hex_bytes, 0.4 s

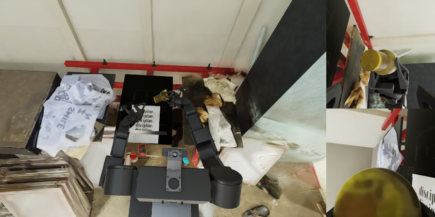R 32 1062 726, -86 14 48, 21 97 9, 66. L -104 1056 630, 60 8 79, 15 -99 -2, 84. Camera 1238, 2 86 51, 100 -2 0

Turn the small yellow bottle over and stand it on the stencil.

7917C588F8DD81A9168527F27DE88372B8826BA25F
